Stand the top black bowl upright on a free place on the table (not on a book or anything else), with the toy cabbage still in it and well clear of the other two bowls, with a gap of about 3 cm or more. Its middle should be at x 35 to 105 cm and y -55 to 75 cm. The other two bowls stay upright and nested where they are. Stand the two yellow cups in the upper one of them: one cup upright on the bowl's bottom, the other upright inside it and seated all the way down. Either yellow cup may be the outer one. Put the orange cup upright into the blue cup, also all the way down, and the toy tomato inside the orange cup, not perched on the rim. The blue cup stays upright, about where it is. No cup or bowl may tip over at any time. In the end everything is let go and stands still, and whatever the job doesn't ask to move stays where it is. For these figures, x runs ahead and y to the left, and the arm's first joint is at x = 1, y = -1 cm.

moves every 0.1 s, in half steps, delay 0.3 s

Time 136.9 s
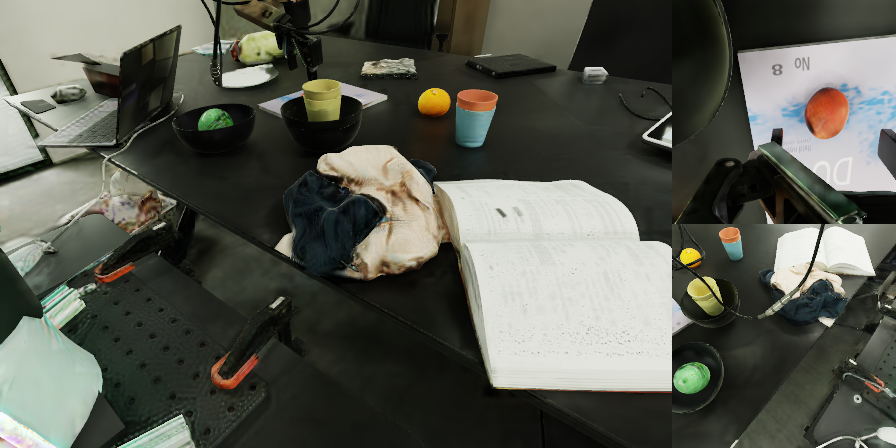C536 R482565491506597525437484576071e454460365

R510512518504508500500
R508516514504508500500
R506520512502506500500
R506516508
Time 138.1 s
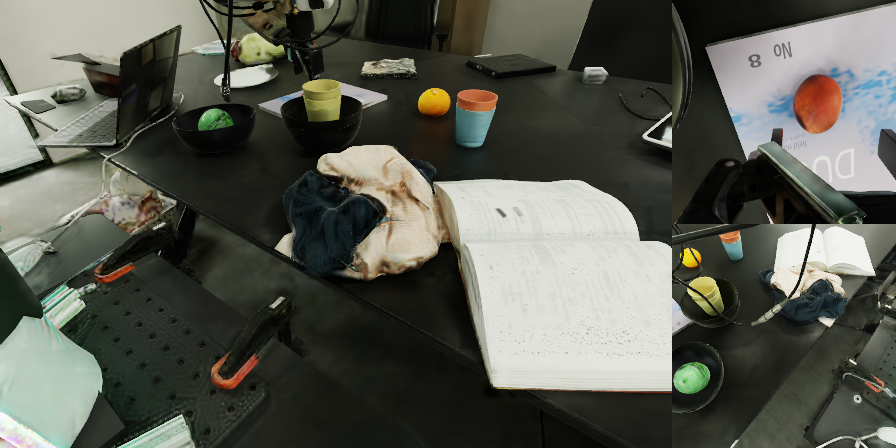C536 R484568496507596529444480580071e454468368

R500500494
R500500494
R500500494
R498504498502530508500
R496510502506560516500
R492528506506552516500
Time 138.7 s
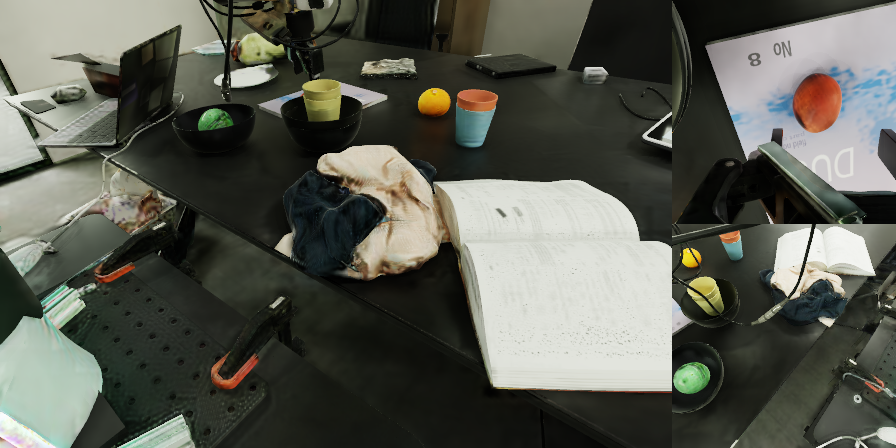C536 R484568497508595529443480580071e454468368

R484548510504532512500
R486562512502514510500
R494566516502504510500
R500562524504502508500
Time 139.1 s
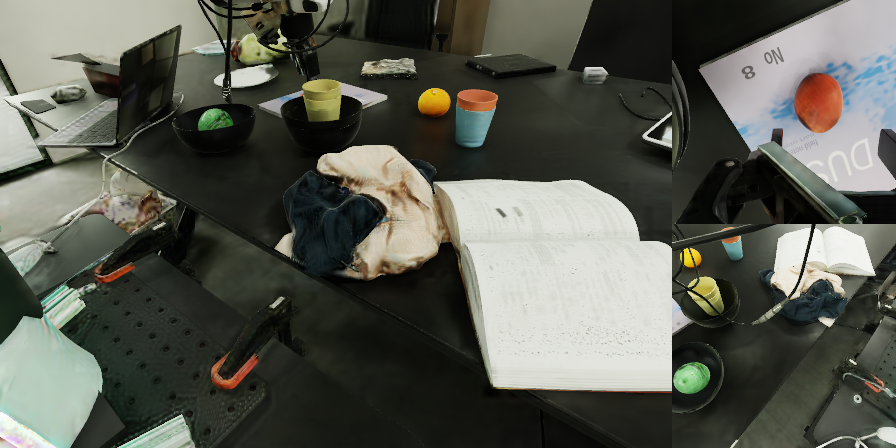C536 R484569496509596528462478590071e453469368

R504556530504502506500
R504538528504500504460
R504522524504500504460
R502508514504500504460
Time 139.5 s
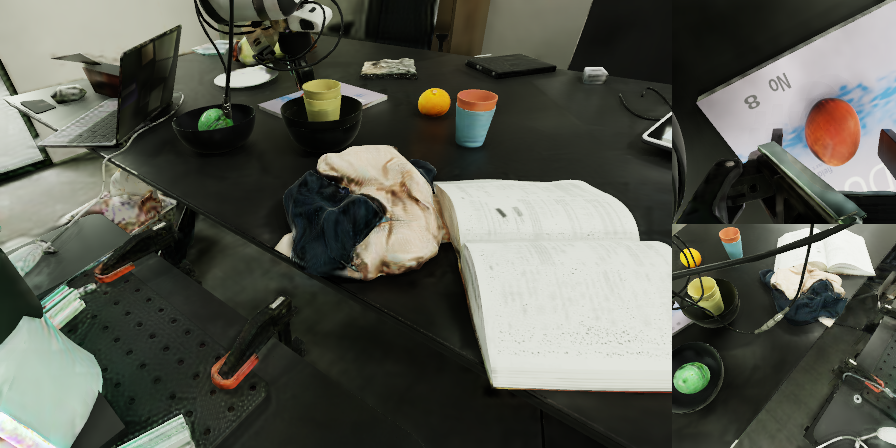C536 R482578496508596526466478591071e452474370

R500498506502502504460
R500496504502502504460
R500496504502502504460
R496474498500498506460
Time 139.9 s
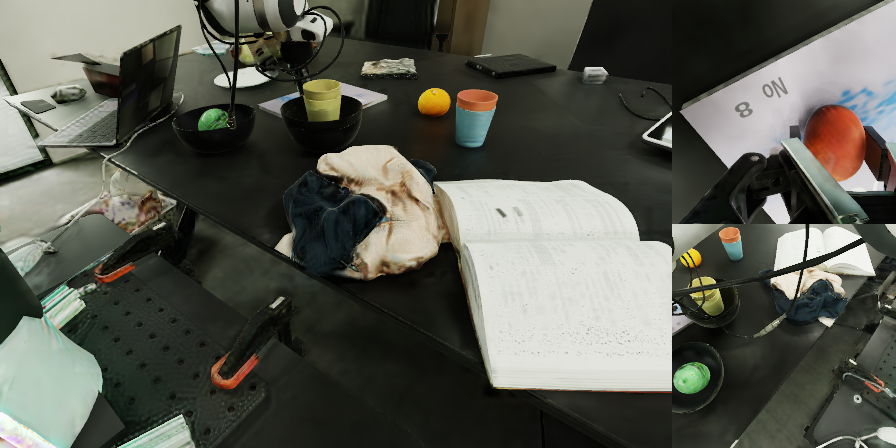C536 R483582498509596527466477591044e452480370

R494450490498496506460
R504406492496492504490
R514370490494486502490
R542352468490480500490
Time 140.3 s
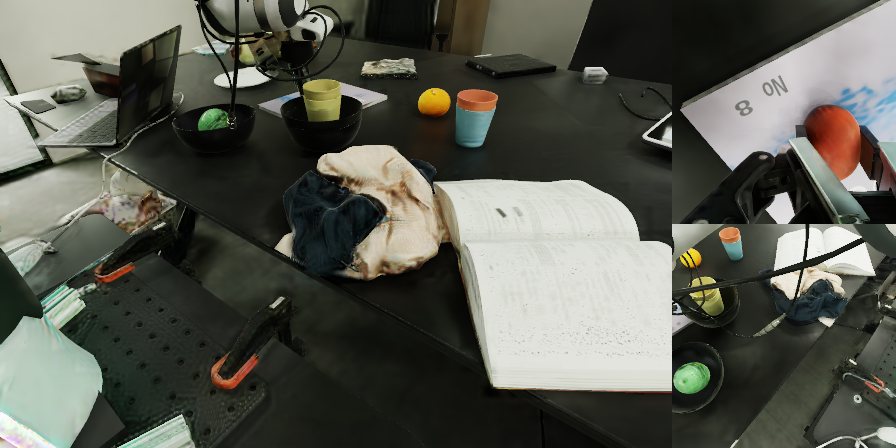C536 R483581498509596527466477591039e452479370

R566350448488474500490
R596382422486472500490
R614412406484470500490
R622448398484472502490
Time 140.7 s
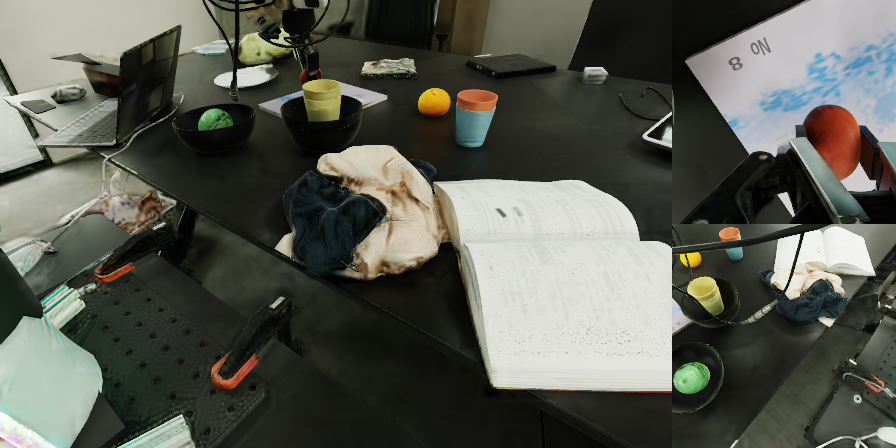C536 R487564499510596527461478590039e453471368

R624472396486472502490
R622484398488472502490
R620488402488472502490
R620488404488472502490
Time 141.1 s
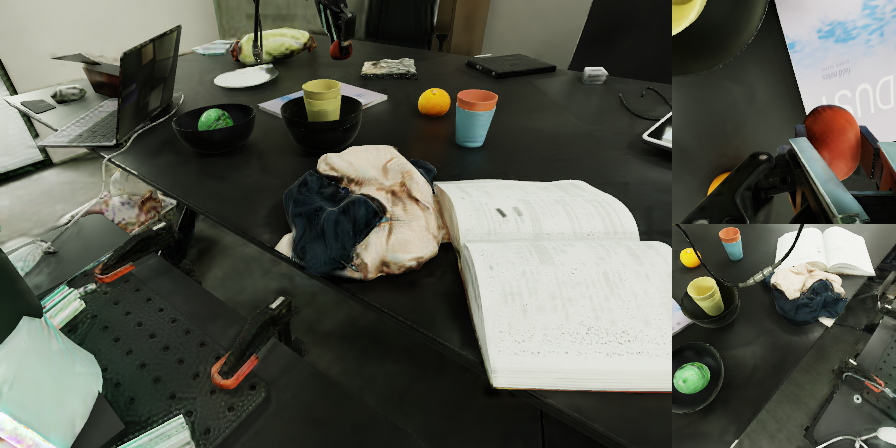C536 R507550488511597522452486586039e460460363

R620488406490472502490
R622492410490472502490
R624498412490472502490
R626506416492472502490
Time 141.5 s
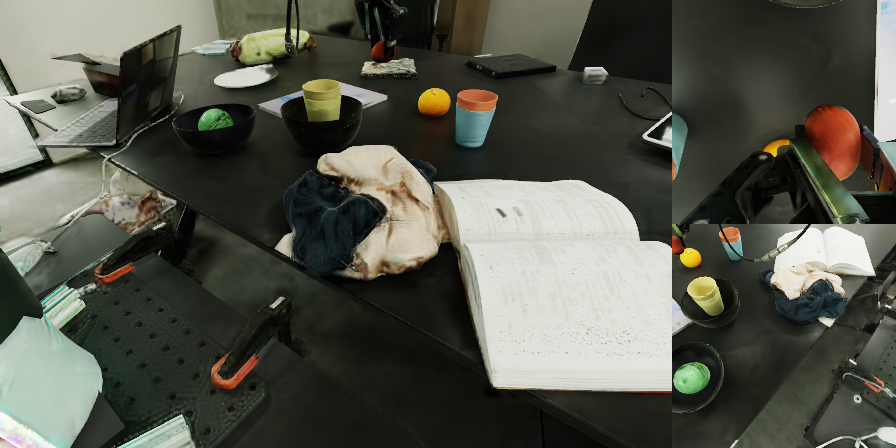C536 R529549474511598517443492582039e469457358

R628512422492472502490
R628524430494474502490
R626536438494474502490
R600536458496478502490
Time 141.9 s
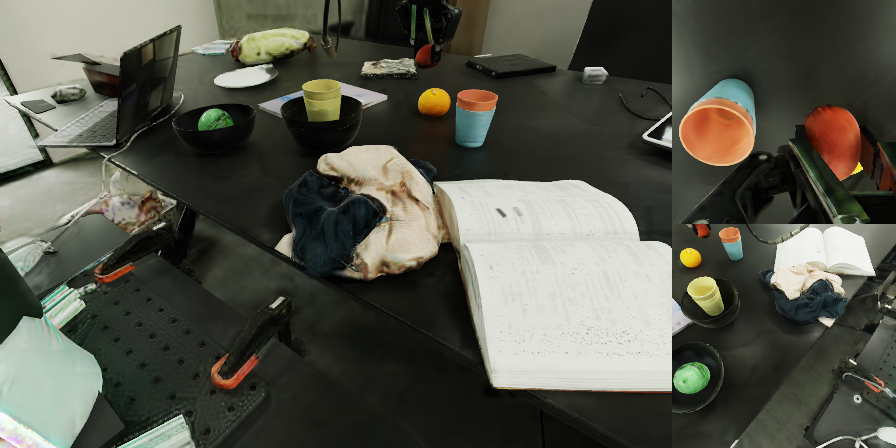C536 R550549459511599513435497576039e477458353

R578532476498482502490
R544522498502486502490
R520510510504488502490
R506502514504490502490
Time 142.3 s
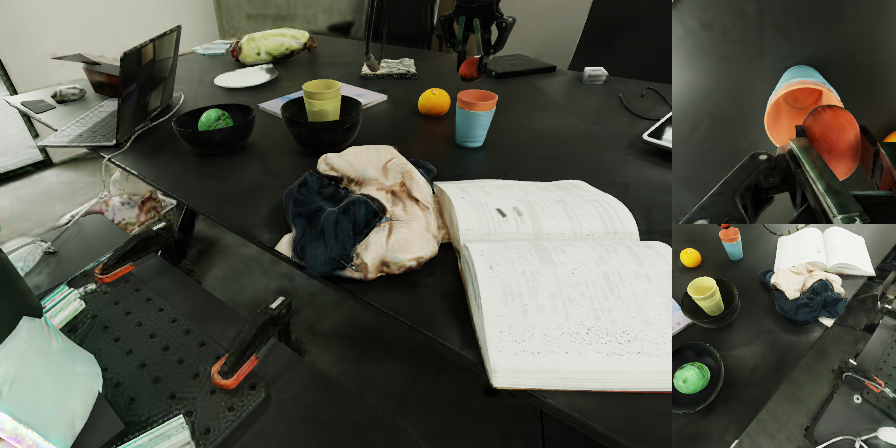C536 R568553447511599508428502570039e485464350

R502498512504492504490
R502496510504494504490
R502498508502494504490
R504502504502494504490
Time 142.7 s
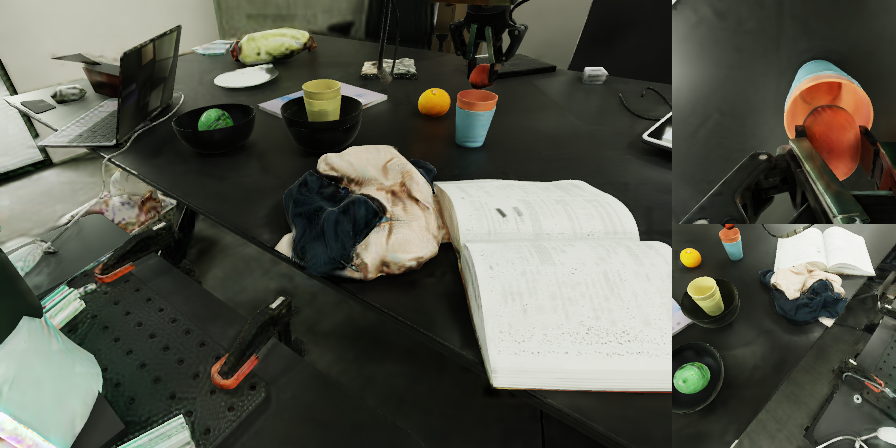C536 R572555446511599509427502568039e487469350

R504504502
R504504502
hold
hold
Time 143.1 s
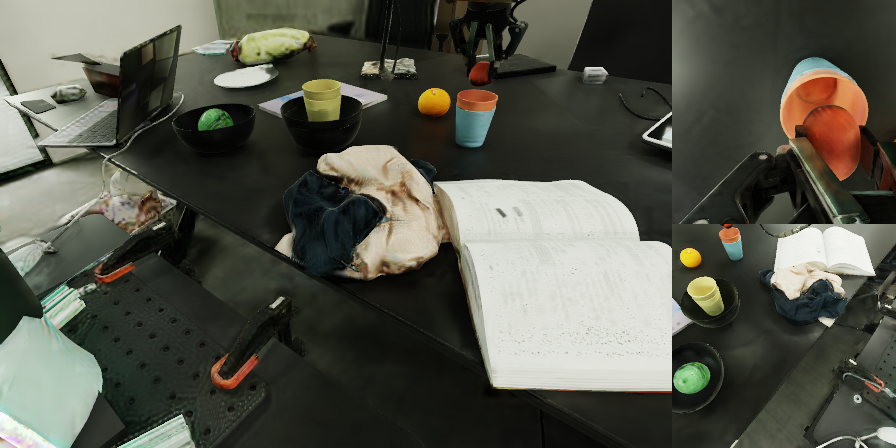C536 R572554447509599509425501566039e487470350

R496498502
R496496500
R496498500
R496498498
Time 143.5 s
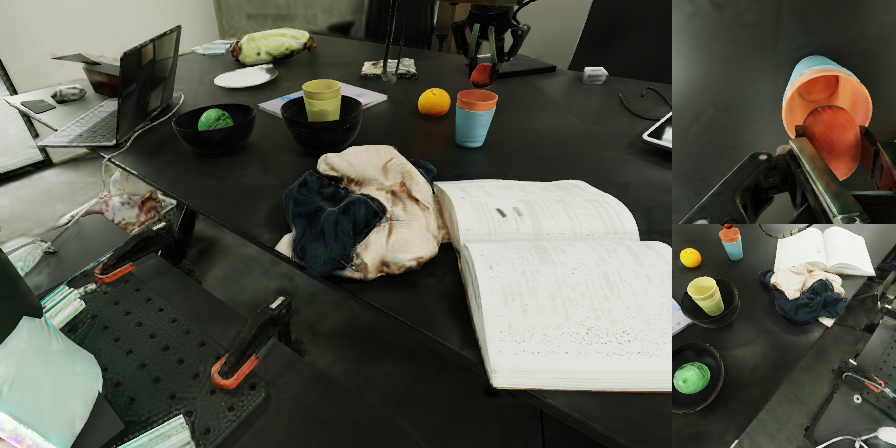C536 R572555447509599510424500565039e488472350

R496498498
R498520496498502496490
R500542496496504492490
R504552502498502494490
R510556510502502494490
R512552512504502496490
R514546512506504496490
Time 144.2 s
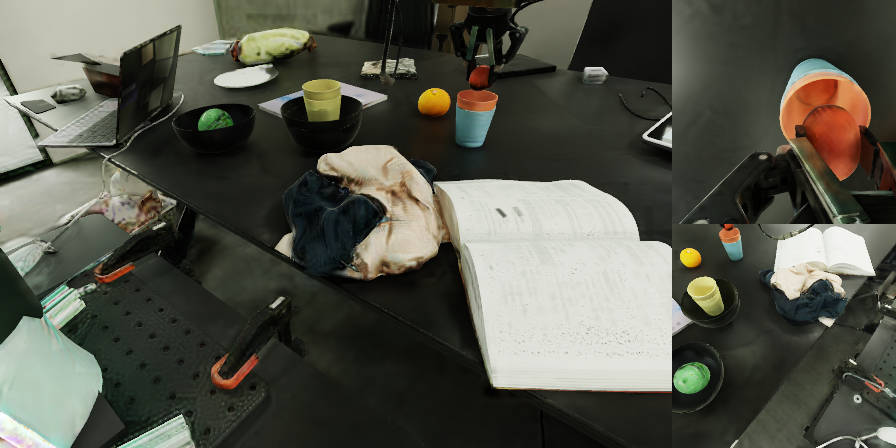C536 R572557447509599509424500565039e488473350

R510530508504504496490
R504514502504502498490
R504504502504502498514
R504500502
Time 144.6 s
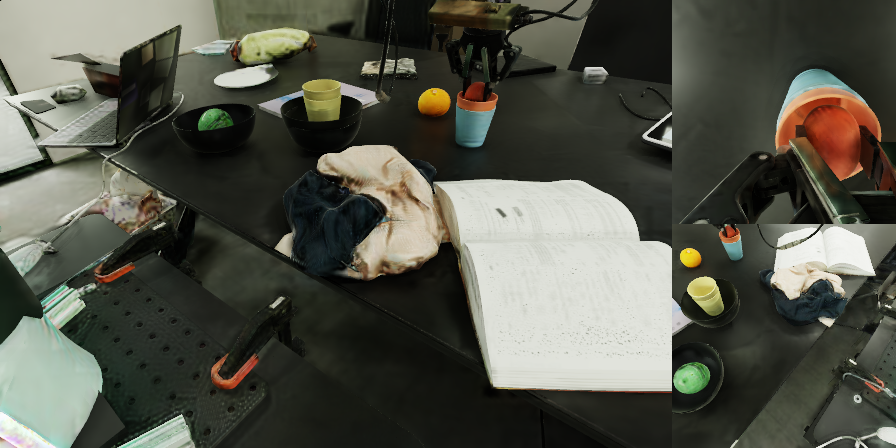C536 R571564447508599509424500565039e488476351

R504500502
R504500502502502498496
R500506498502502500490
R500508496502504500490
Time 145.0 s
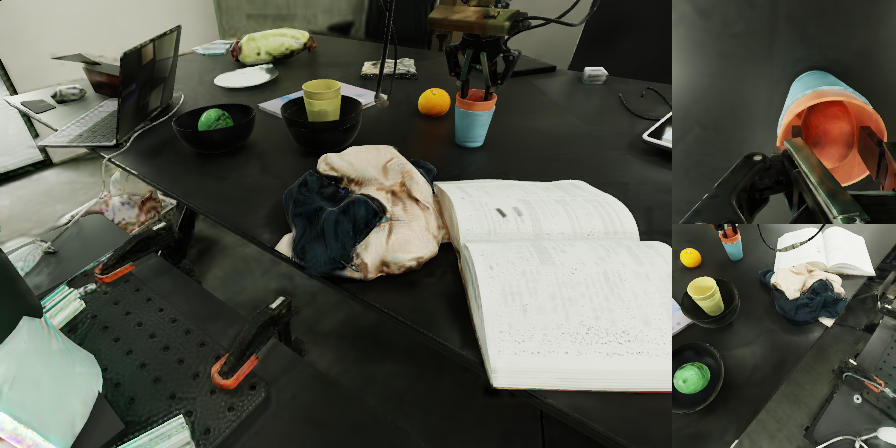C536 R571565447508599509424500565049e488477351

R500506498
hold
hold
R502494500
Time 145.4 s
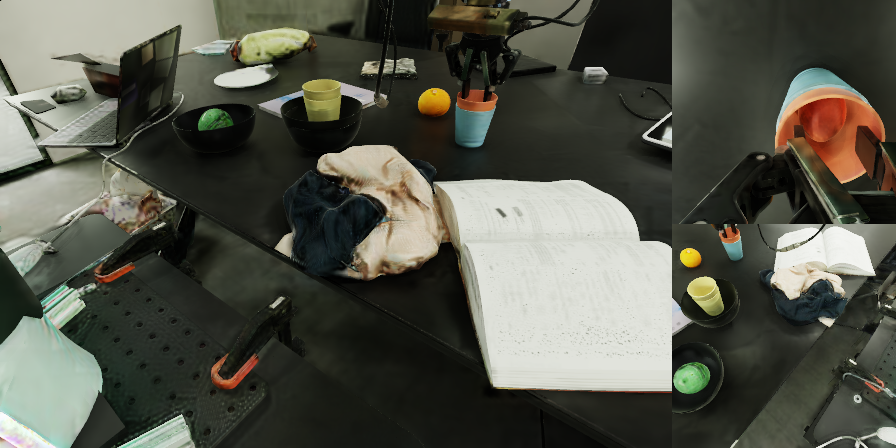C536 R571566447509599510424500565042e488477351

R500492498
R498492498
R498496498
hold
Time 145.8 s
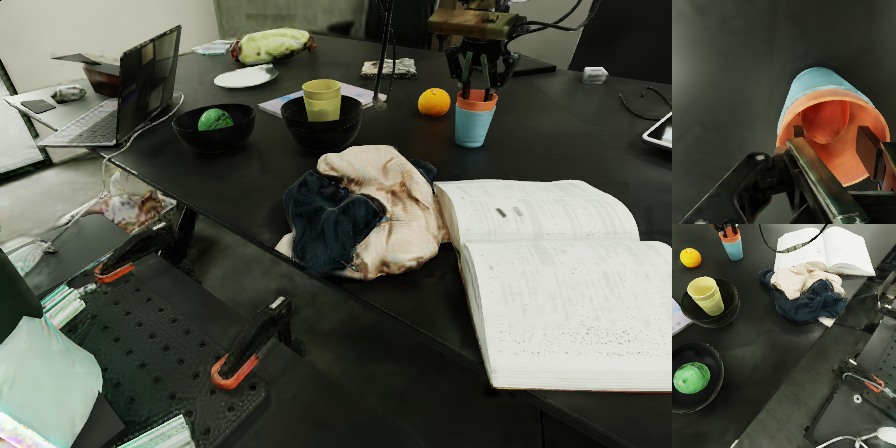C536 R572566447509599510425500566042e489476351

hold
hold
hold
hold
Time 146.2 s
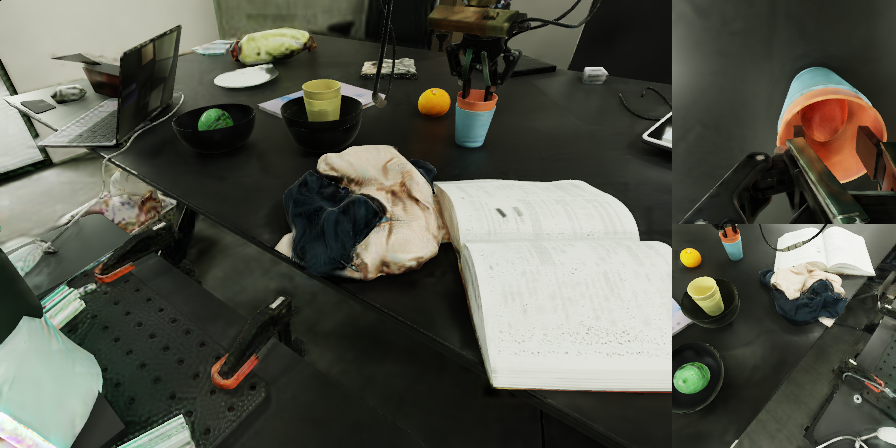C536 R571565447509599511425500566042e488475351

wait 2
R496478498498498502500
R490458494498496502500
R492424494498498502540
R492396492498498500540
R472382470496498502540
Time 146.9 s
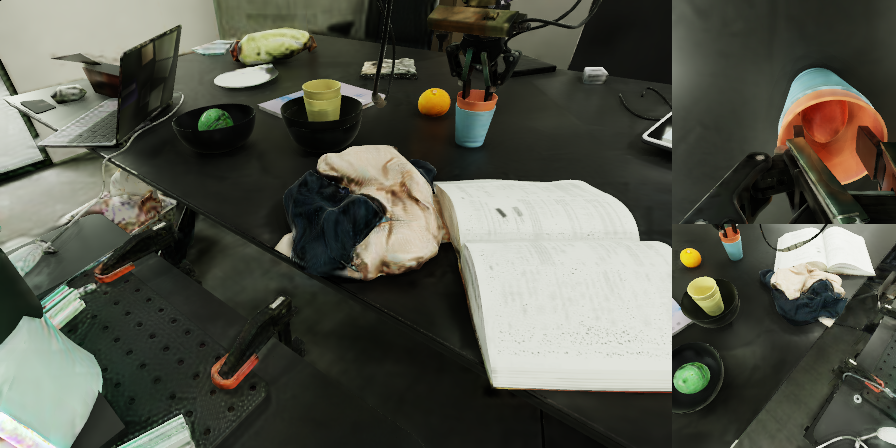C536 R571565447509599511425500566042e488474351

R450380448496498502533
R440408436494498504523
R440432434494500504514
R454466448
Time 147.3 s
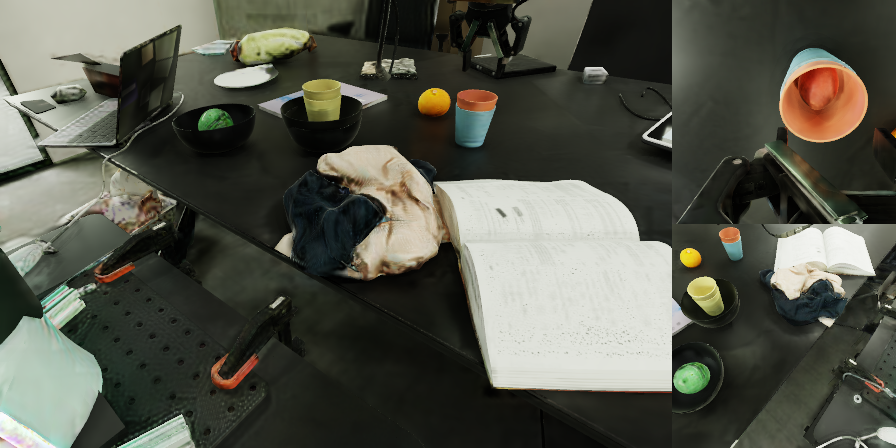C536 R572551448511599512425500566069e487466349

R470490464
R482502480
R490506490
R496504496
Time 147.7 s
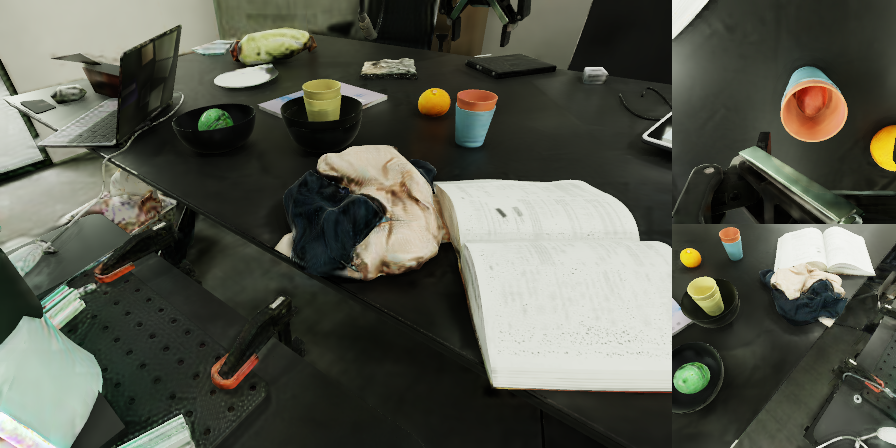C536 R566540441510599510425501566088e483450344

hold
hold
R498496502
R498496504
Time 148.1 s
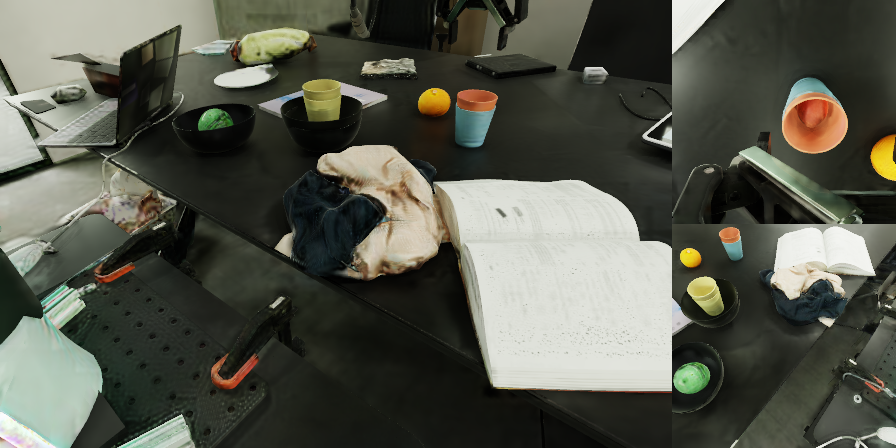C536 R564541439510599509425501566088e482448343

R498498504
hold
hold
hold
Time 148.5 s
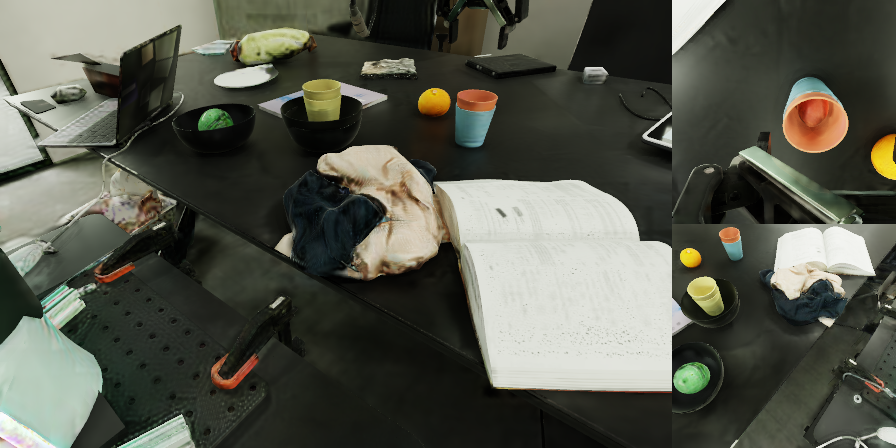C536 R564540439510599510425501566088e482447343

hold
hold
hold
hold
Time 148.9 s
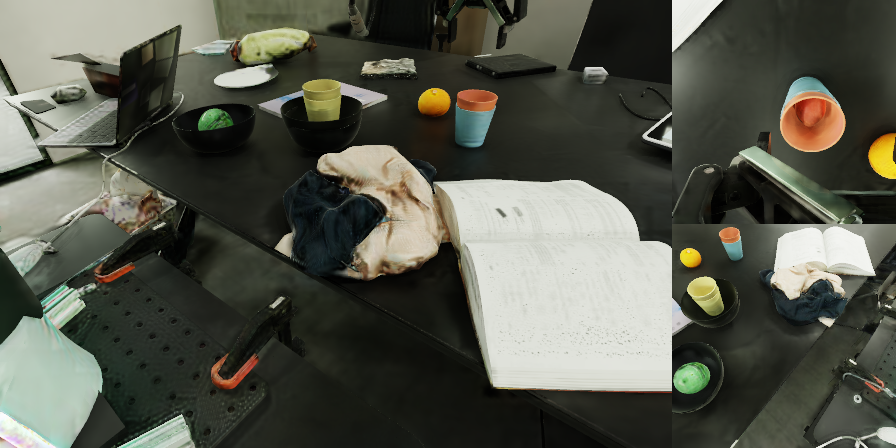C536 R564540439509599510425500566088e482447343

hold
hold
hold
hold
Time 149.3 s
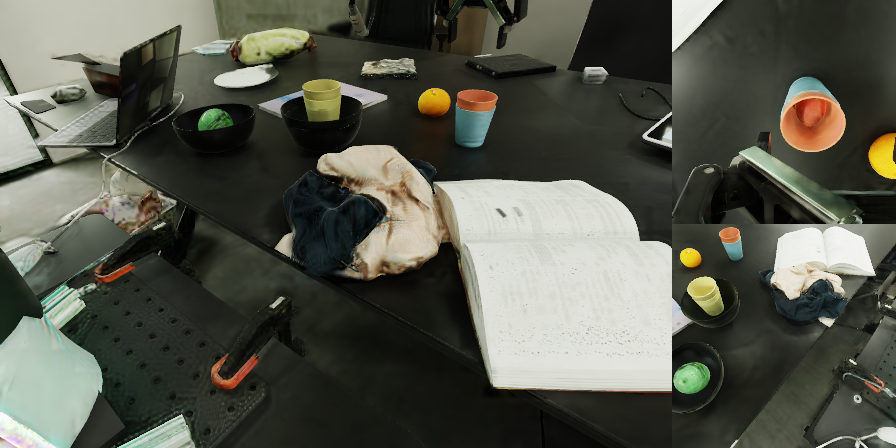C536 R564540439509599510425500566088e482447343

hold
hold
hold
hold
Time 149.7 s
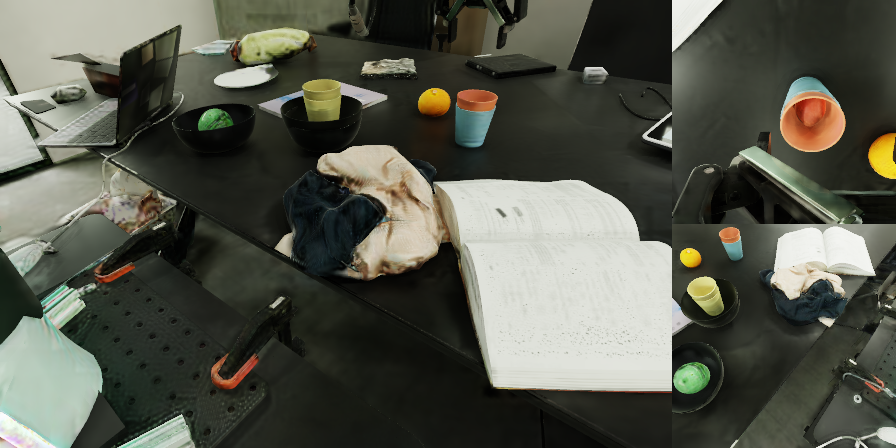C536 R564540439509599510425500566088e482447343

hold
hold
hold
hold
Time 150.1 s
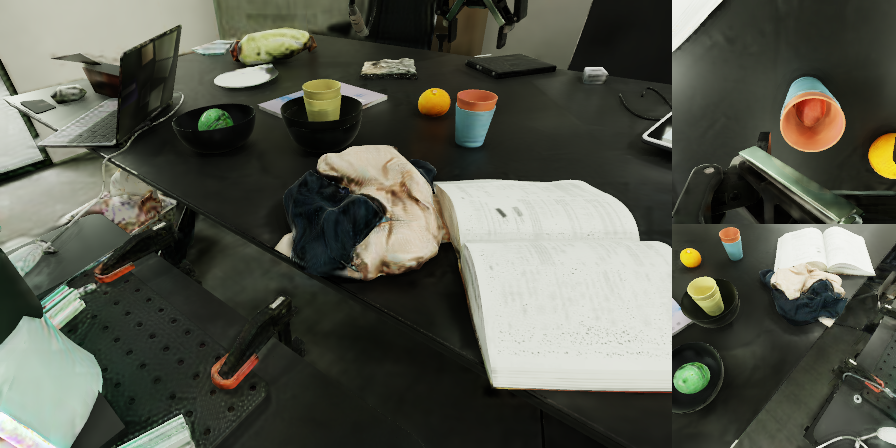C536 R564540439509599510425500566088e482447343

done
